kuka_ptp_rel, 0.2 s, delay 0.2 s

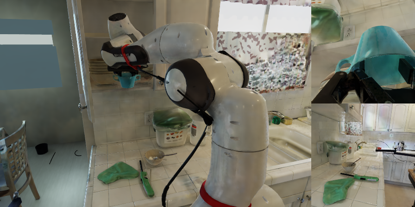R joints 8 7 13 -83 -24 122 40, 704 178 558, 61 -12 -78, 22 98 2, 58. Camera -268 257 730, 92 -22 -31, -24 -97 0

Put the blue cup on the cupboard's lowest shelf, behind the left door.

PTP_REL {A1 0.18, A2 1.62, A3 -0.07, A4 2.16, A5 -0.06, A6 -0.51, A7 -0.39}
GRIP(80.3)
